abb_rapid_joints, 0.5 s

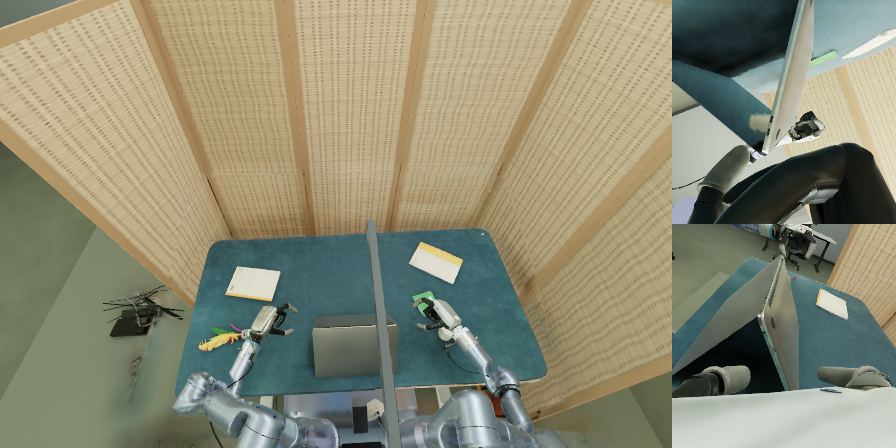R joints -9 -101 70 -77 -1 -38 -93, 376 -226 180, 4 94 -34, 94 8 34, 53, tips -12 88 122, -29 135 146, -33 74 91, -46 78 77, -59 77 63. L joints -27 -92 4 -62 89 90 -45, 374 219 173, -3 -95 -30, 93 -13 33, 55, tips 7 97 116, 21 143 134, 34 86 85, 42 90 62, 55 91 47. Camera -80 52 1272, 63 0 -78, -3 -100 -2
T_ROB_R: MoveAbsJ [-8.7,-100.5,69.8,-76.9,-0.6,-37.7,-92.5], vmax, fine, tool0;
T_ROB_R: g_MoveTo 53.2;
T_ROB_R: Set_thumb [-12.2,88.1,122.1];
T_ROB_R: Set_index [-29.1,135.5,145.5];
T_ROB_R: Set_middle [-33.2,73.6,90.8];
T_ROB_R: Set_ring [-46.0,78.5,77.2];
T_ROB_R: Set_little [-58.6,77.4,63.2];
T_ROB_L: MoveAbsJ [-27.4,-91.9,4.0,-61.6,89.4,90.4,-44.7], vmax, fine, tool0;
T_ROB_L: g_MoveTo 55.1;
T_ROB_L: Set_thumb [7.1,96.6,116.1];
T_ROB_L: Set_index [21.0,142.8,133.6];
T_ROB_L: Set_middle [33.7,86.1,85.3];
T_ROB_L: Set_ring [41.6,90.4,61.6];
T_ROB_L: Set_little [54.5,90.8,47.3];

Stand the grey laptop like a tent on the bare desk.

T_ROB_R: MoveAbsJ [-8.7,-100.6,70.1,-76.9,-0.2,-38.5,-92.4], vmax, fine, tool0;
T_ROB_R: g_MoveTo 59.8;
T_ROB_R: Set_thumb [-12.2,88.2,122.0];
T_ROB_R: Set_index [-29.1,135.3,145.5];
T_ROB_L: MoveAbsJ [-27.4,-91.7,3.6,-61.6,88.9,91.1,-44.5], vmax, fine, tool0;
T_ROB_L: g_MoveTo 61.6;
T_ROB_L: Set_thumb [7.1,96.7,116.0];
T_ROB_L: Set_index [21.0,142.7,133.5];
